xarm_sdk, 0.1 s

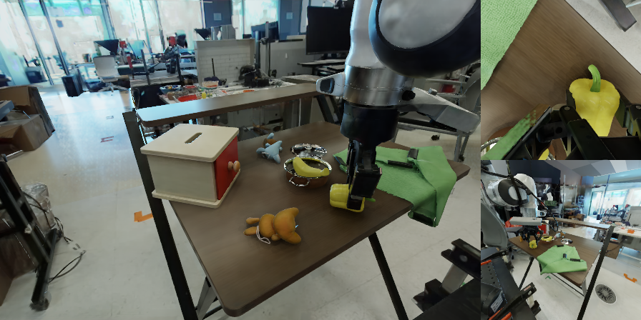R 501 156 27, -1 0 -100, -77 64 1, 42. Camera 252 458 279, 84 -31 -45, -37 -93 -4
arm.set_servo_cartesian([500.8, 156.4, 26.7, 179.7, -0.1, -130.0])
arm.set_gripper_position(403)

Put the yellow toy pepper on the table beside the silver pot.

arm.set_servo_cartesian([500.1, 154.5, 26.9, 179.6, 0.0, -129.8])
arm.set_gripper_position(17)
